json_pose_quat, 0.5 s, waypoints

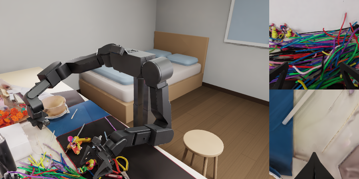R 466 -328 34, -2 -12 -99, 97 24 -5, 0. L 439 232 116, 92 1 -38, 1 -100 -1, 99. Camera 684 778 730, -61 -67 -41, -74 67 0
{"right": {"position": [0.466, -0.328, 0.034], "rotation": [0.030, 0.615, 0.786, -0.054], "gripper": 0.000}, "left": {"position": [0.439, 0.232, 0.116], "rotation": [0.007, -0.831, -0.001, -0.556], "gripper": 0.099}}

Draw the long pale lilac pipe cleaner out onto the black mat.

{"right": {"position": [0.471, -0.279, 0.034], "rotation": [0.032, 0.615, 0.786, -0.054], "gripper": 0.013}, "left": {"position": [0.441, 0.231, 0.117]}}
